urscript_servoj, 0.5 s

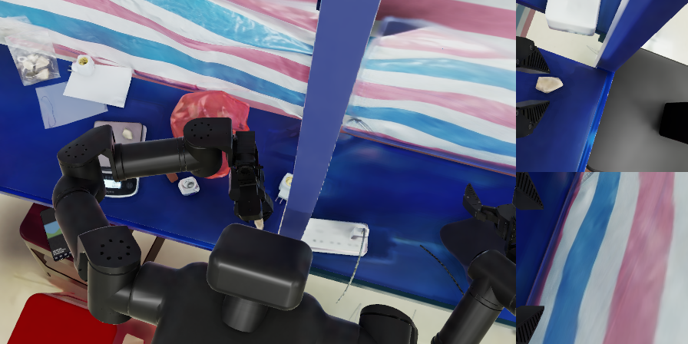R joints 3 -24 -34 -121 10 57 68, 483 -447 166, 75 29 -59, 38 -93 2, 108. L joints -56 44 -77 -111 -15 -8 -83, 290 61 49, -20 -20 -96, -31 94 -13, 34. Camera -104 -54 1572, 31 9 -95, 27 -96 0
servoj([0.0492, -0.4143, -0.5980, -2.1041, 0.1788, 0.9869, 1.1787]) # right
rq_move(0) # right
servoj([-0.9856, 0.7632, -1.3400, -1.9307, -0.2639, -0.1378, -1.4560]) # left
rq_move(174) # left

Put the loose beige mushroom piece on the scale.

servoj([-0.9292, 0.8265, -1.3227, -1.9994, -0.2972, -0.1293, -1.3333]) # left
rq_move(175) # left
